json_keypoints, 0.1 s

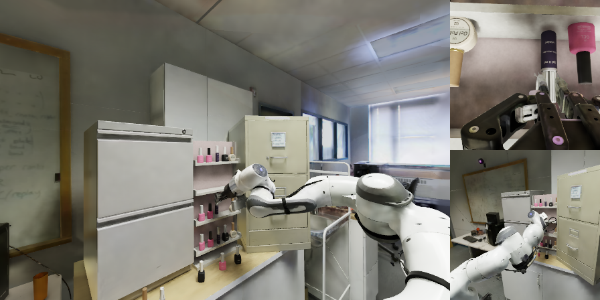R 823 -133 304, 84 2 -54, -2 100 1, 16. Camera 35 452 573, 77 -63 1, -63 -77 -1
{"arm": {"points": [721.3, -135.3, 368.7, 822.9, -151.1, 304.2, 822.3, -114.8, 304.6]}}

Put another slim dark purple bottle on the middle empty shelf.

{"arm": {"points": [722.5, -140.3, 366.8, 821.7, -150.6, 299.4, 821.8, -130.2, 299.4]}}
